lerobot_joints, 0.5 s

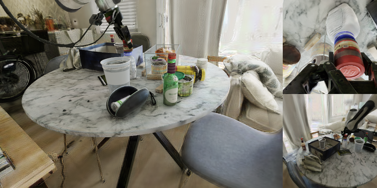R joints -6 16 -6 -124 -15 162 29, 639 -140 165, 34 -18 -93, 48 88 1, 45. Camera 93 -643 277, 69 56 -46, 61 -79 -6
{"j1.pos": -6.1, "j2.pos": 16.1, "j3.pos": -6.1, "j4.pos": -124.2, "j5.pos": -14.7, "j6.pos": 162.3, "j7.pos": 29.5, "grip.pos": 53}

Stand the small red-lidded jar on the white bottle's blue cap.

{"j1.pos": -5.6, "j2.pos": 15.7, "j3.pos": -6.6, "j4.pos": -124.7, "j5.pos": -14.8, "j6.pos": 161.9, "j7.pos": 29.6, "grip.pos": 6}
